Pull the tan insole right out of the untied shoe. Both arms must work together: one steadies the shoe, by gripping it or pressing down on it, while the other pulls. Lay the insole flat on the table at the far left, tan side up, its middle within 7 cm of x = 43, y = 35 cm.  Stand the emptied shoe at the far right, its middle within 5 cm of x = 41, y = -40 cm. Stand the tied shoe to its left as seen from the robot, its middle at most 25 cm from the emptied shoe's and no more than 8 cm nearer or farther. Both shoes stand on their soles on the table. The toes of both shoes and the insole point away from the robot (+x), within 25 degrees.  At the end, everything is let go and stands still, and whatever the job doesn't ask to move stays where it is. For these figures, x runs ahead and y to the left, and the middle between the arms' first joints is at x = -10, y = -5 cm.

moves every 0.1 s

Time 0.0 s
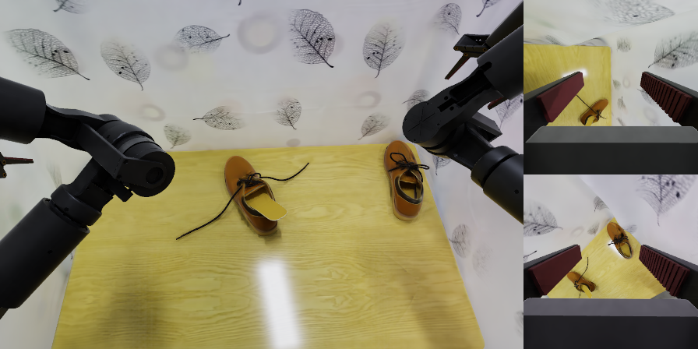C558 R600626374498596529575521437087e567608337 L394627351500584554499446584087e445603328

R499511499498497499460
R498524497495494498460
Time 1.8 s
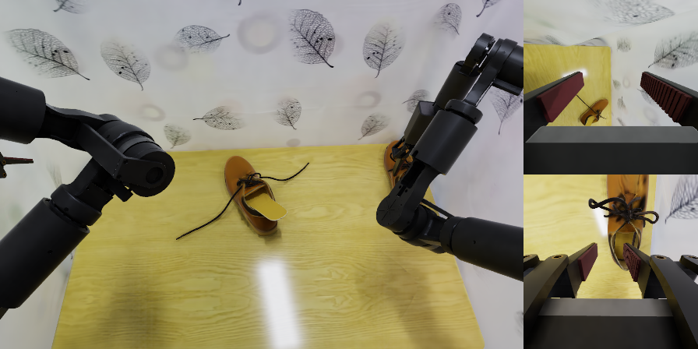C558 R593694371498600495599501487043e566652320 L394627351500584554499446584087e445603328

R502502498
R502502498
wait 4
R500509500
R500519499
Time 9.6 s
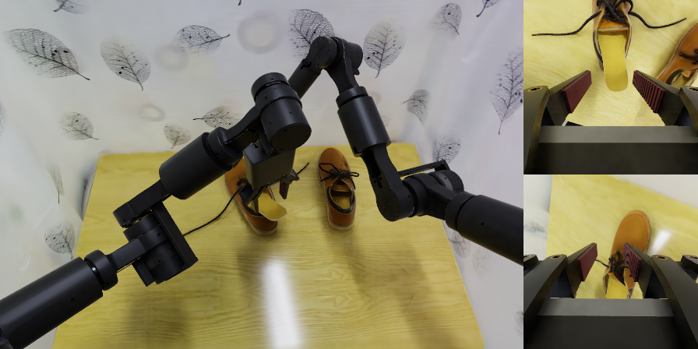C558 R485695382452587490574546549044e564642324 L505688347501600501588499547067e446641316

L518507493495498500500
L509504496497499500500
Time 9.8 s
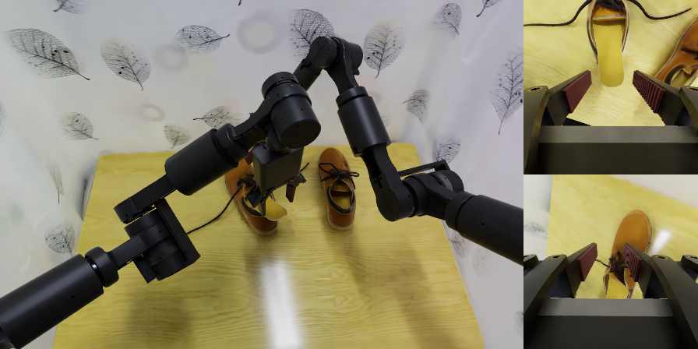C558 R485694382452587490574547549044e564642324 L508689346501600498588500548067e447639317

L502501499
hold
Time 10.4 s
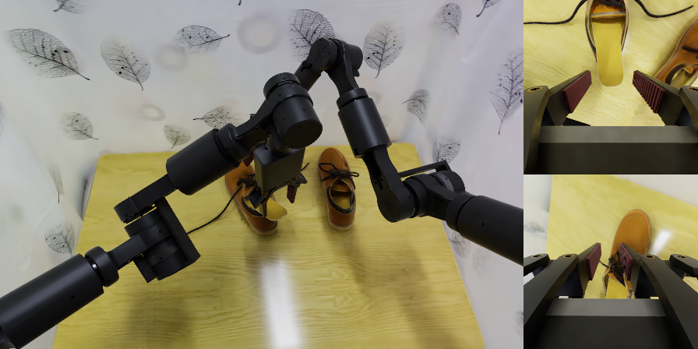C558 R485696381452587490574547548021e564644324 L508690346501600498588500548067e447639316

R501518495500499500469 L500513497
R501518497500499500490 L500514497e488504506
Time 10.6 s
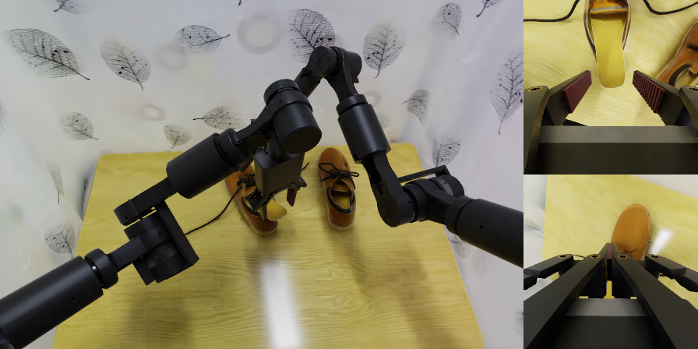C558 R486700381452587490574546549000e565646323 L509693345501600498588500548067e445641317

R501517498 L499514497e486502508
R500516499 L497513500
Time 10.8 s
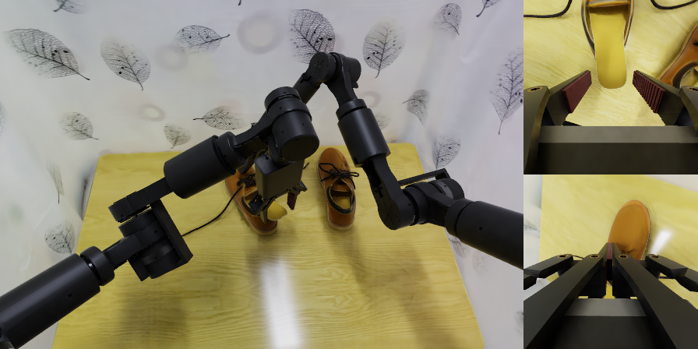C558 R486703381452587490574546549000e565647322 L509696344501600498588500548067e443641318

R500513499e508506500 L499513500
R500510499e509505501 L500513500
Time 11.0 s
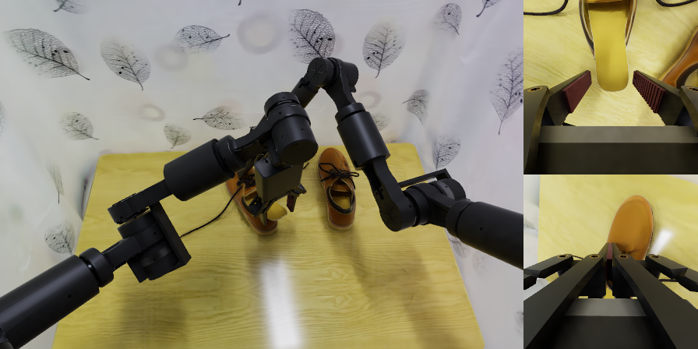C558 R485706380452587489573547549000e566648322 L509698344501600498588500548067e442642318

R501508500 L500508500e489497509
R500506500 L499503500e488492512
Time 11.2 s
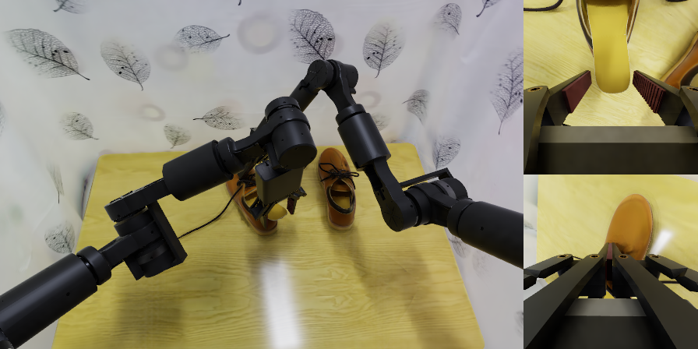C558 R485707380451587490573547549000e567649322 L509700344501600497588501548067e441642319

R500504499 L498500502
R501502499
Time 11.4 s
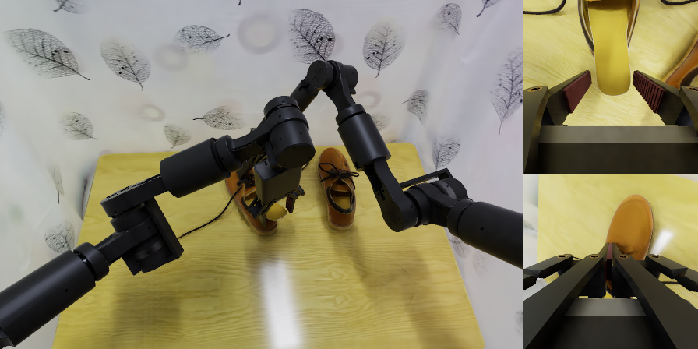C558 R485707380451587490573547549000e567649322 L508700344501600498588501548067e440641320

hold
hold
R501502500
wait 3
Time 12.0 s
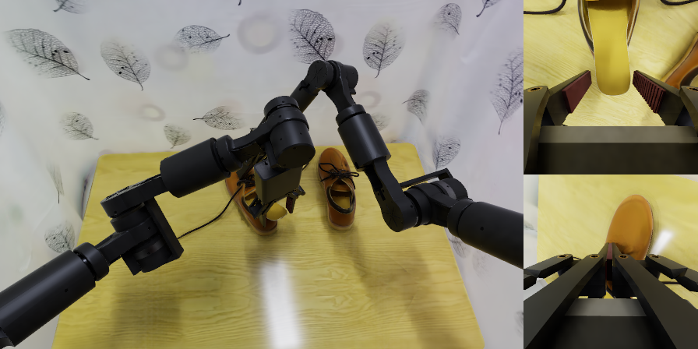C558 R485707380451587490573547549000e567649322 L508700344501600498588501548067e440641320

R501502499 L500500500500500499467
L500500500500500499467
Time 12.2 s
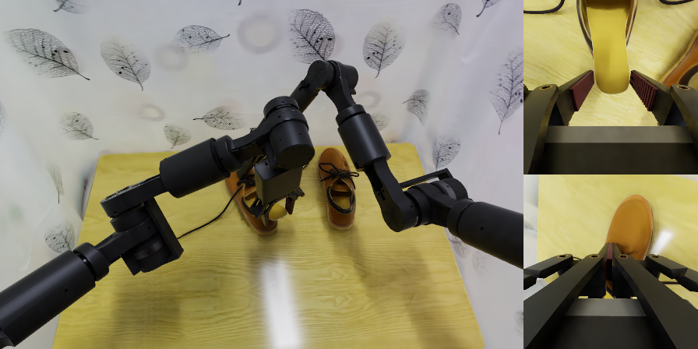C558 R485707380451587490573547549000e567649322 L509700344501600498588500548051e440641320

L499500500500500500475
L500500500500500500493
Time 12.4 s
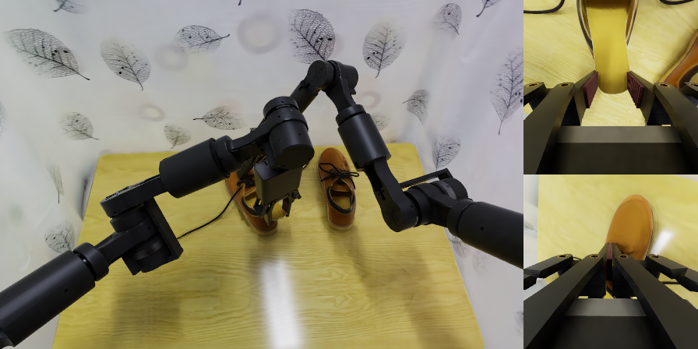C558 R485707380451587490573547549000e567649322 L508700344501600498588500548042e439641320

L500500500500500500493
L500500500500500500493
L503495493499500499490
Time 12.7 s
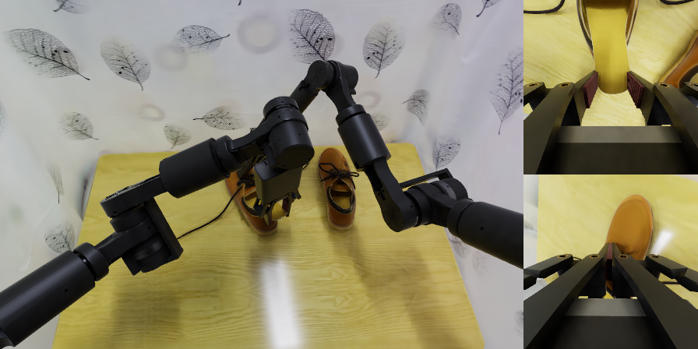C558 R485707380451587490573547549000e567649322 L509700344502600498588500548042e440641320

L507489486497500498490
L508484484497500498490
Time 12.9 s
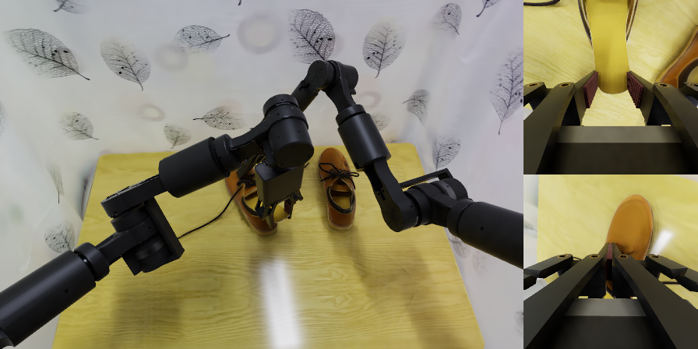C558 R485707380451587490573547549000e567649322 L510697341503600495587500549042e440640320

L508481484497500498490e500484508
L507475486496501498490e498478512
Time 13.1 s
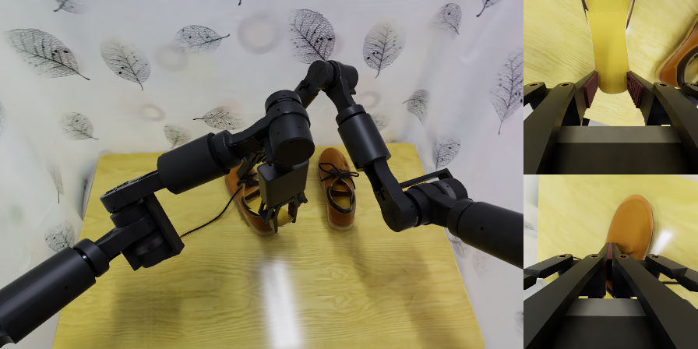C558 R485707380451587490573547549000e567649322 L512693337505600492588500548042e440637321

L505469492496501498504
L504465494496500497500
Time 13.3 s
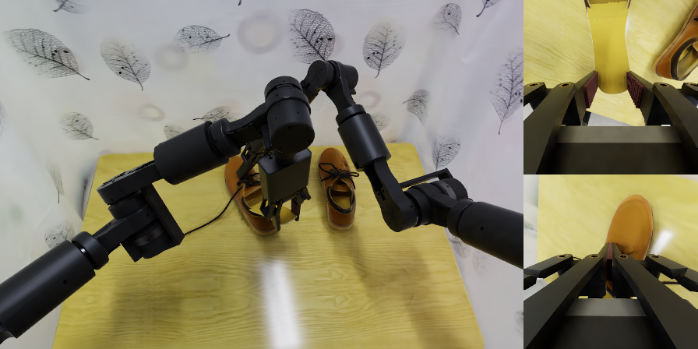C558 R485707380451587490573547549000e567649322 L513686335507599489588499548042e441632323

L503463496496500497490
L502459498498500498490
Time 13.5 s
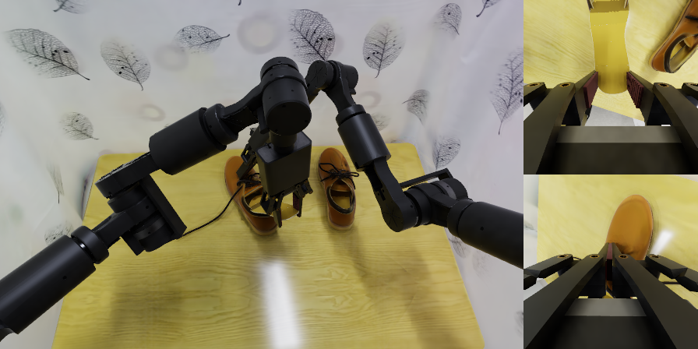C558 R485707380451587490573547549000e567649322 L514678334508599487588499548042e441628325

R501502500 L501455499499500499504e501465509
L500451500e501460509
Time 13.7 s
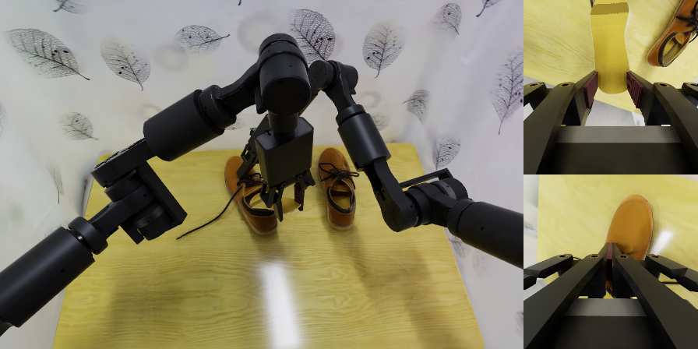C558 R485707380451587490573547549000e567649322 L514669334509599486588499548042e442621326

L499447502501500499490
L485454501501497499490
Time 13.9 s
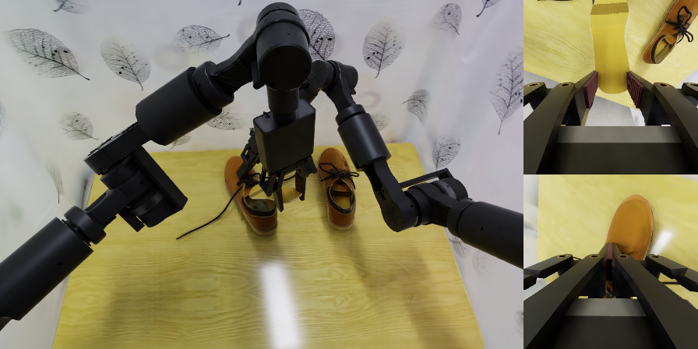C558 R485707380451587490573547549000e567649322 L512658334510599486587498549042e441614328

L470463502501495499504
L458480503500493499500
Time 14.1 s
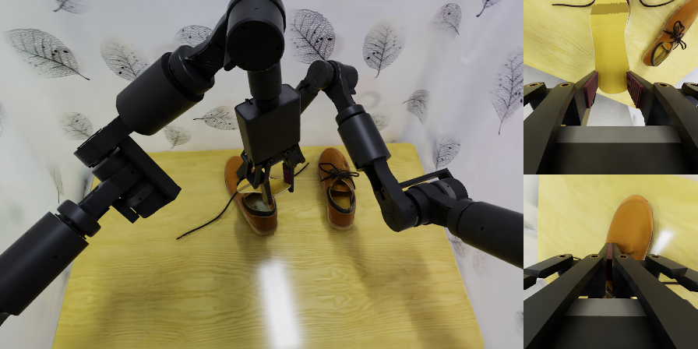C558 R485707380451587490573547549000e567649322 L505652334511599487585498553042e437613330

L452493503500491500490
L458499502500493500490
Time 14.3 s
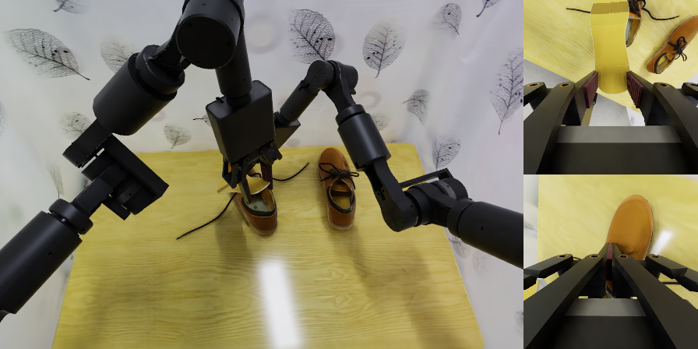C558 R485707380451587490573547549000e567649322 L495651334511599488581498559042e431616332

L466499502500495500504
R501501499 L481499501500497500500
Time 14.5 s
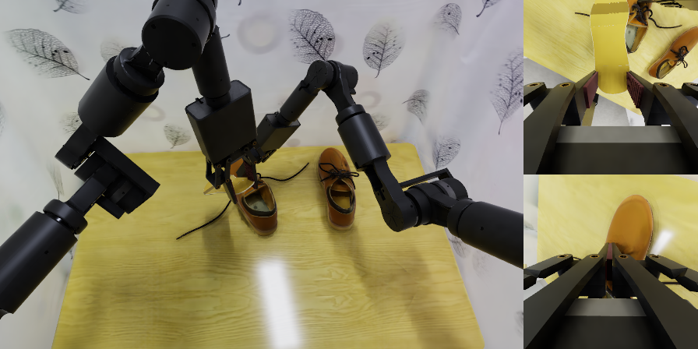C558 R485707380451587490573547549000e567649322 L489650334512599488579498562042e427619333

R501502499 L495500500500499500490
R501502499
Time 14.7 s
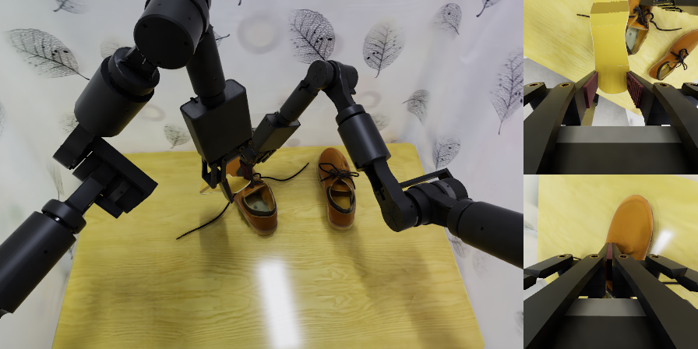C558 R485707380451587490573547549000e567649322 L488650334512599488578498562042e427619334

L500500500500500500504
hold
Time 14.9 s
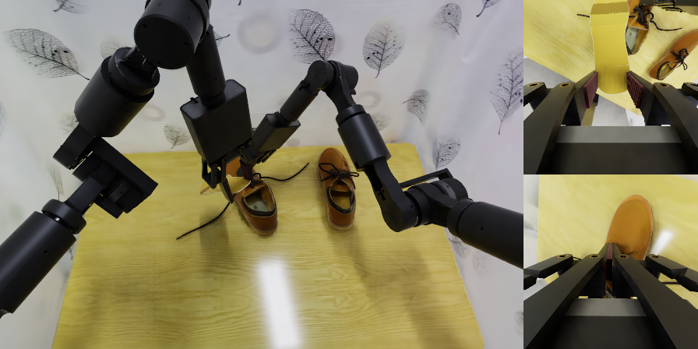C558 R485707380451587490573547549000e567649322 L488650334512599488578498562042e427619334

L500500500500500500490
hold
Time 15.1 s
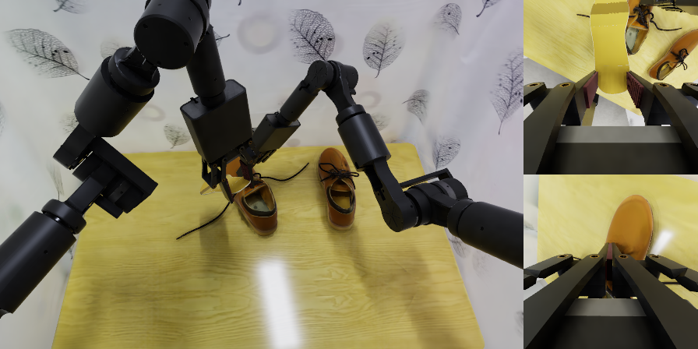C558 R485707380451587490573547549000e567649322 L488650334512599488578498562042e427619334

L500500500500500500504
L499501501e499501500
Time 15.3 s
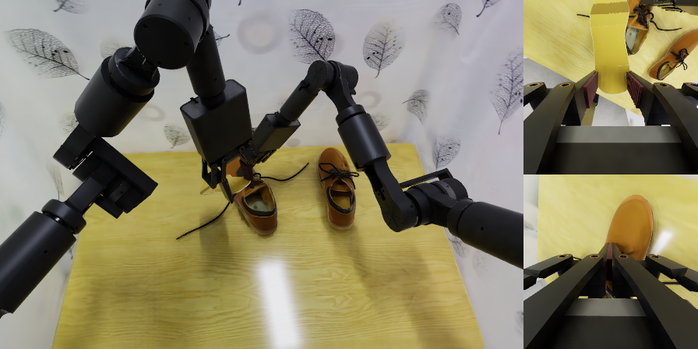C558 R485707380451587490573547549000e567649322 L488650334512599488578498562042e426619334

L499502504501502499490e499504500
L499502509503503498490e499506499
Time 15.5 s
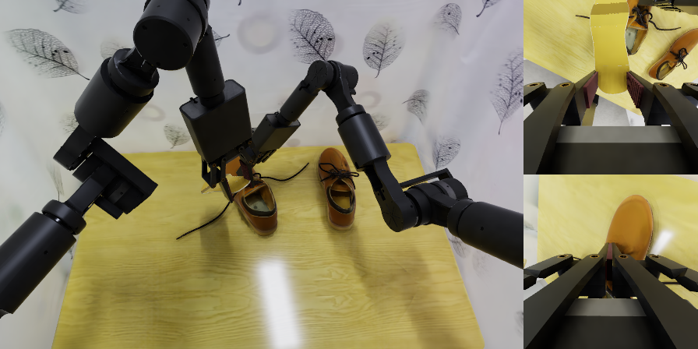C558 R485707380451587490573547549000e567649322 L488651335513599489580496561042e426620334

L498504512504504498504e499509499
L496506515504505498500e498511498
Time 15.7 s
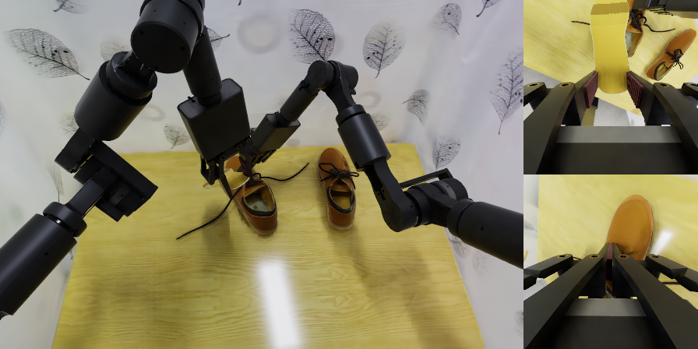C558 R485707380451587490573547549000e567649322 L488652338514599492582493557042e426622333

R501501500 L494507519505505497490e498514498
L493507522506506497490e498517497
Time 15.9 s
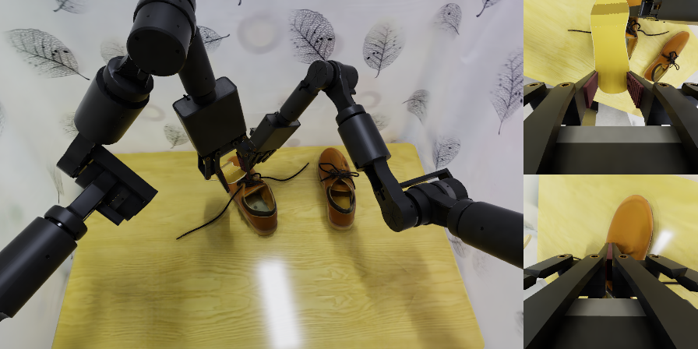C558 R485707380451587490573547549000e567649322 L486653343515599496584489553042e426625333

R501502500 L491508524507507497504e498518496
R501502500 L488509526508507498500e497520495
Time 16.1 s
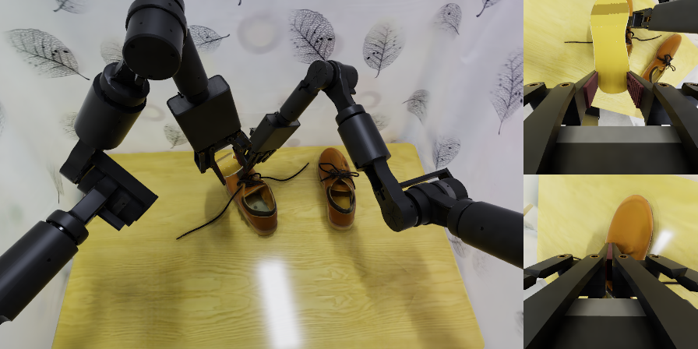C558 R485707380451587490573547549000e567649322 L484655348517599501587485546042e425629332

R501502499 L484510527508506498490e496521495
R501501499 L481511526508506499490e496523494
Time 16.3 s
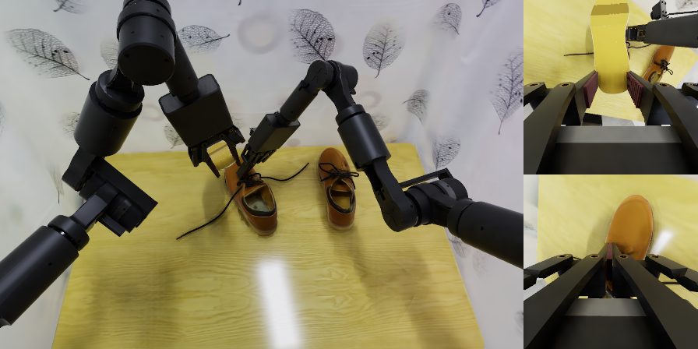C558 R485707380451587490573547549000e567649322 L480657354518598506590481540042e424633331

L477513526507505500504e496523492
R501502500 L474514526507505500500e496524491
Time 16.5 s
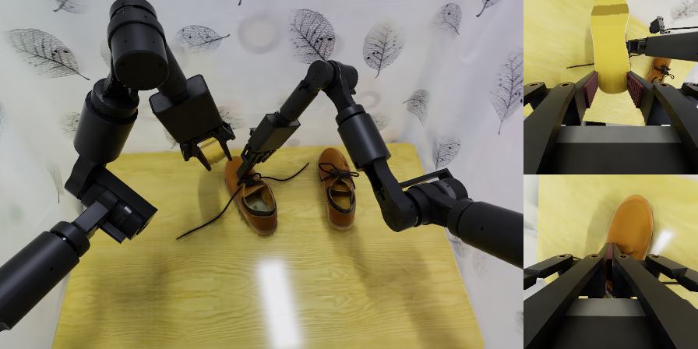C558 R485707380451587490573547549000e567649322 L475659360518598511592479534042e424638329

L469515524507504501490e495525490
R501501499 L465516521506503502490e495525489
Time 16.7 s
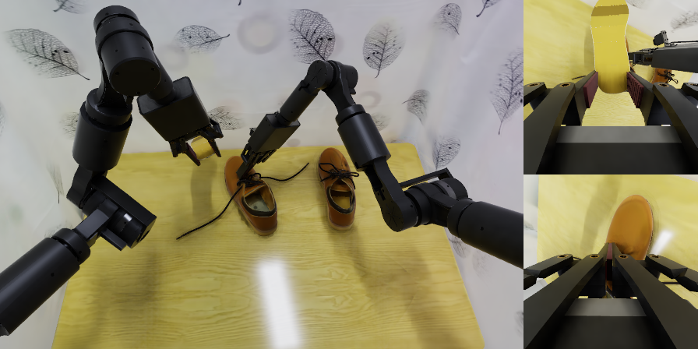C558 R485707380451587490573547549000e567649322 L467662364517597516593479529042e423643327

R501501499 L462518519505503503504e495524489
R501502500 L459519515504502503500e494524488
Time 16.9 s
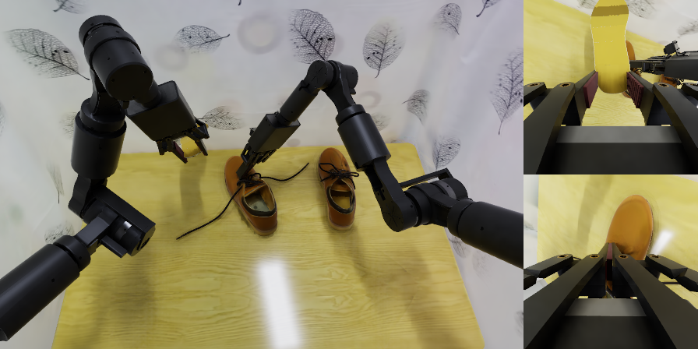C558 R485707380451587490573547549000e567649322 L459666368515597519595480525042e422648325

R501502500 L457520510503501504490e494524487
L455521506502501505490e495522486
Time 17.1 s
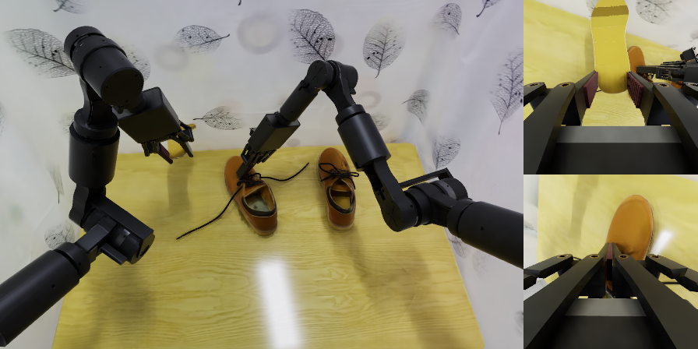C558 R485707380451587490573547549000e567649322 L449670370512597521596483523042e421653322

R501501499 L454522502501501505504e495522486
R501502499 L454522497500499505500e495520486
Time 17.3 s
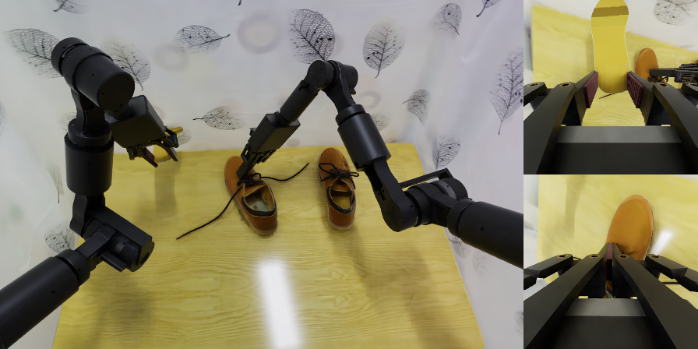C558 R485707380451587490573547549000e567649322 L440674370508597522597487521042e420657319

R501502500 L456522493499499505500e495519486
L459521490498499505500e495517487
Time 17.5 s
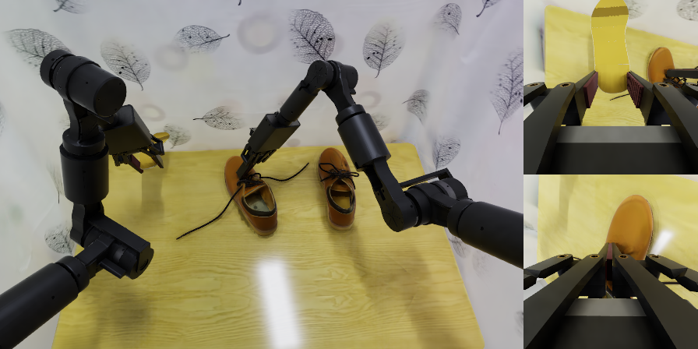C558 R485707380451587490573547549000e567649322 L430679368504598521597491521042e419661316

R501501499 L461520488497499504500e496515488
R501501499 L465518486497499504500e496513489
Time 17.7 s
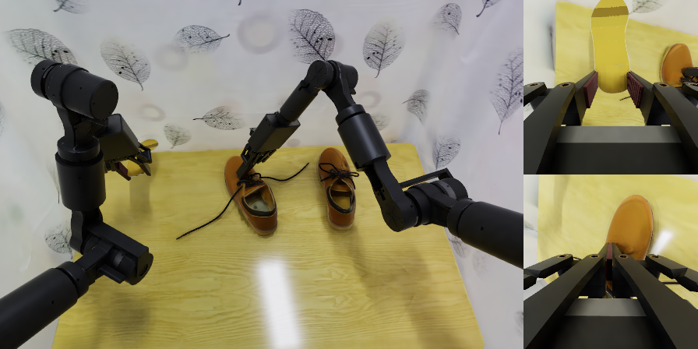C558 R485707380451587490573547549000e567649322 L422683365501598519598495521042e418664314

R501502499 L470515486497499503500e497511490
R501502499 L475513487497499503500e498509491
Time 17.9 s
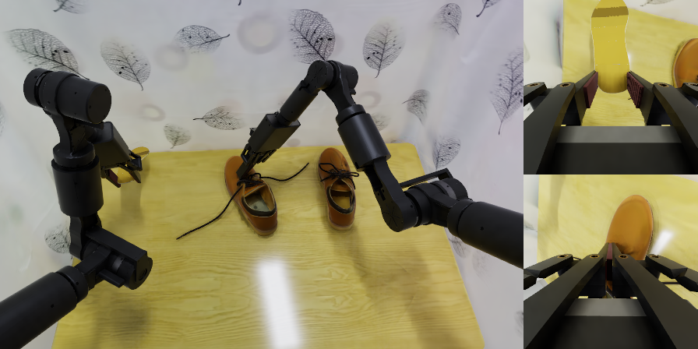C558 R485707380451587490573547549000e567649322 L416686362499599517598497522042e417666312

L480511488497498502500e498507493
L486508491498499502500e498505495
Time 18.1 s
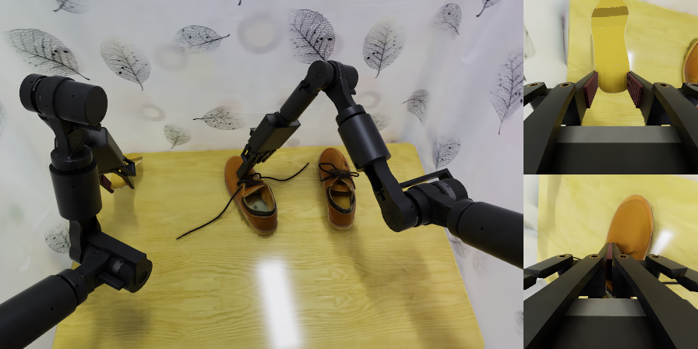C558 R485707380451587490573547549000e567649322 L413688360497599515597499523042e417668310

L492504495e499503497
L497501498e500501499
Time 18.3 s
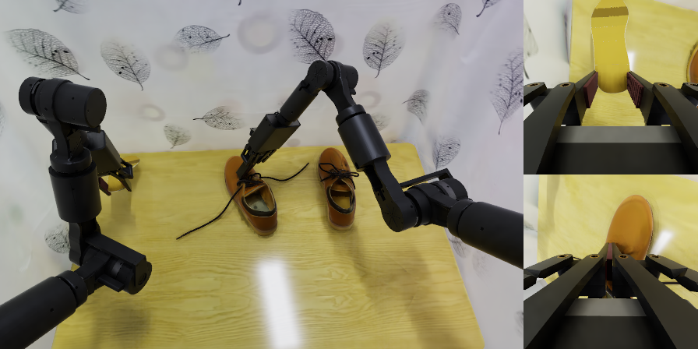C558 R485707380451587490573547549000e567649322 L411688359496599514597500523042e417668310

hold
hold
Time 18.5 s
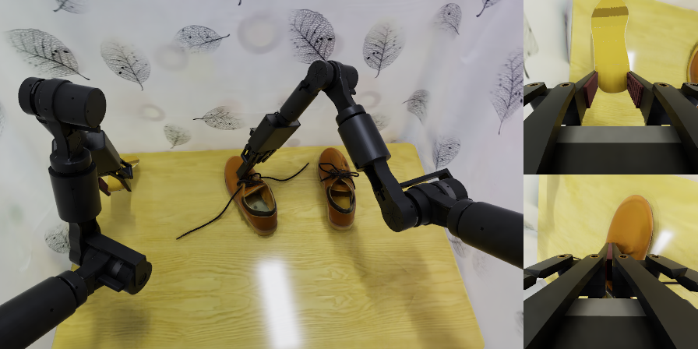C558 R485707380451587490573547549000e567649322 L411688359496599514597500523042e417668310

hold
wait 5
R502491499501501495540 L500509499
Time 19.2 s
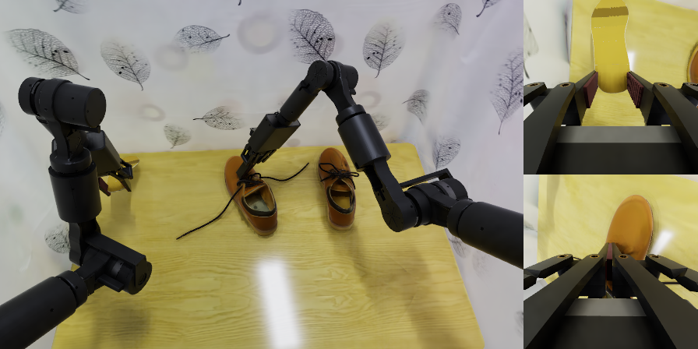C558 R485707380452587490574546549004e567648322 L411689359496599514597500523042e417669309

R503482499501501491540 L500517497
R509471494502500486537 L501525495
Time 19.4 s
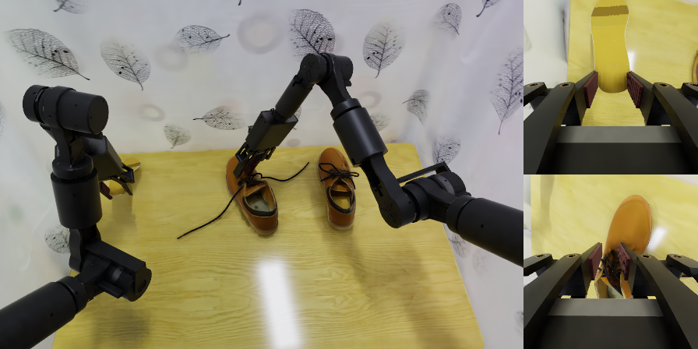C558 R487703379460591491578539548034e565644323 L411693358497599514597500523042e416672306

R513462489503501483517 L501531495
R522467483504500482500 L500534494e484520475
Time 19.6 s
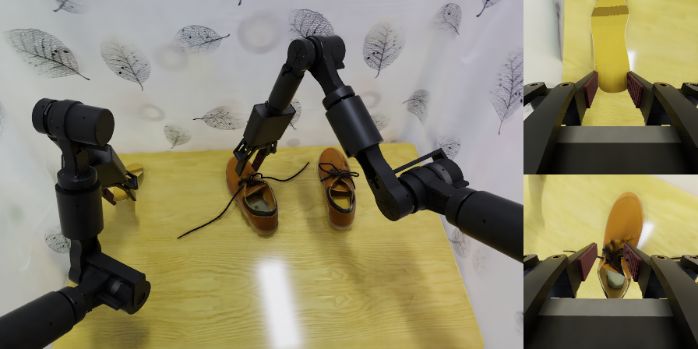C558 R491696376472596494583528548043e562640324 L412700357497599514597500523042e415676301

R529476475504500482500 L500535493e480519474
R531492473503501482500 L499535493
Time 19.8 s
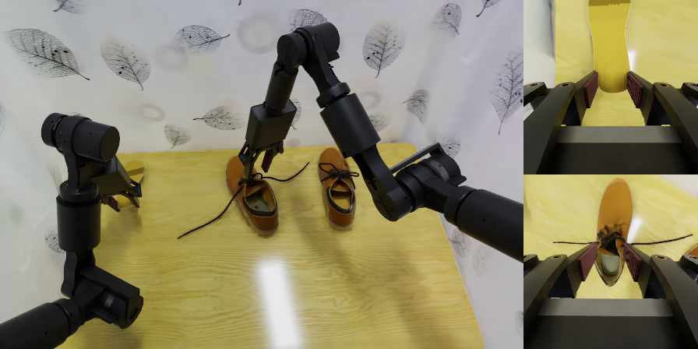C558 R498692371485599496587515548043e561638323 L412707356497599514597500523042e412680295

R531504473503500482500e501505497 L500535493
R522512481502500486500e502504498 L501533494499501500500
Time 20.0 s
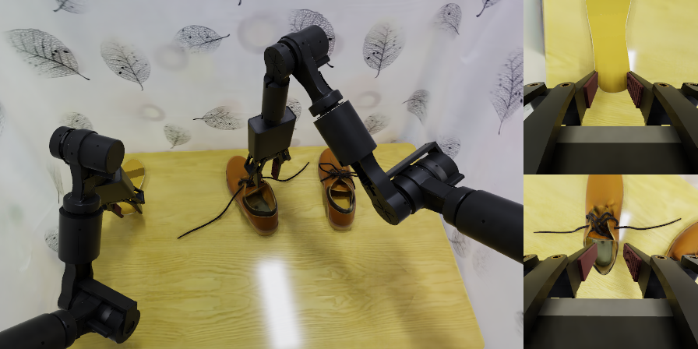C558 R503693366497600499588503548043e560639323 L412714355497599514597500522042e410683290

R513516490502500490500 L501531494499501500490e478511480
R506510495501500495500 L500523495499500500504e475508485
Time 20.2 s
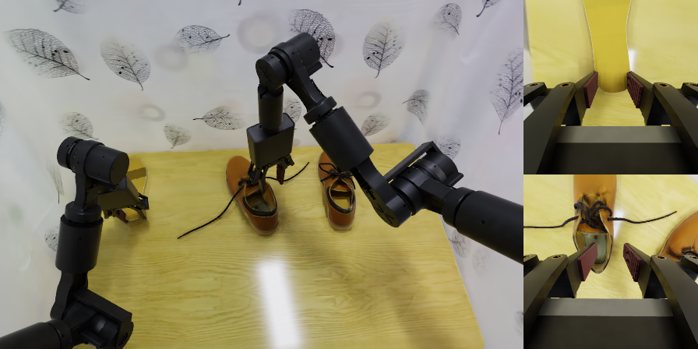C558 R506696364503600500588497547043e560640322 L413720354497599514597500522042e406685286

R501503498 L497517496
L499509498
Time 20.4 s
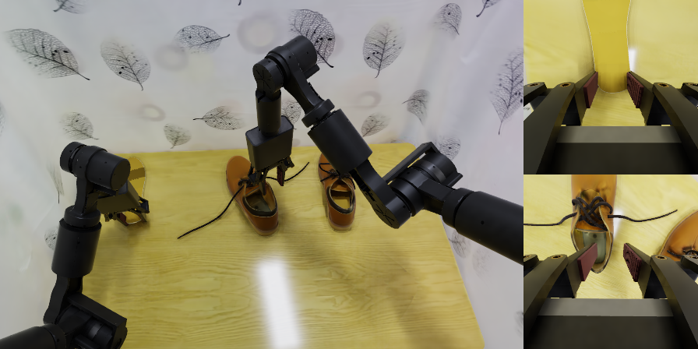C558 R506697364504600500588496548043e560640322 L412722354497599514598500522041e404685284

Re503497504 L500503499e494501497
Re503497504 Le494500500
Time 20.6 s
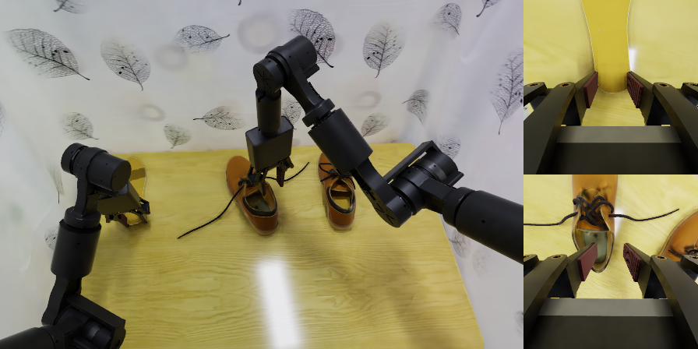C558 R506697364504600499588497547043e561640322 L413723354497599513598500522041e403685284

hold
hold
